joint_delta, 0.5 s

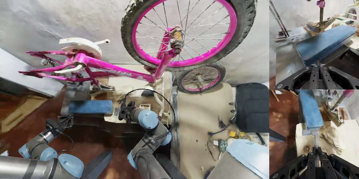R joints -40 -123 -130 9 96 -32, 439 46 120, 22 42 -88, 97 -17 16, 13. L joints -18 -142 -150 5 38 111, 398 423 42, 70 -43 -57, -52 -85 1, 0. Camera 348 -30 923, 28 3 -96, 4 -100 -2

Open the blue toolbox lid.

R500500500500500500487 L487568492457496479501
